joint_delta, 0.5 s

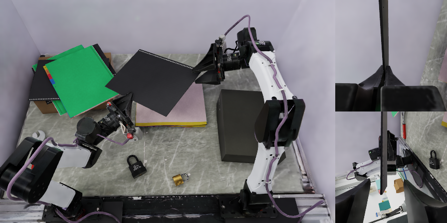R joints 3 114 109 -63 -70 26, 381 -123 290, 8 95 -30, -7 -30 -95, 51. L joints -25 83 18 76 25 72, 331 103 230, 63 -76 18, -7 -29 -95, 2. Camera -186 5 971, 52 -3 -85, -2 -100 2

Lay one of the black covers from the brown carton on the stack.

R446519585306503343501 L469474510437461532498
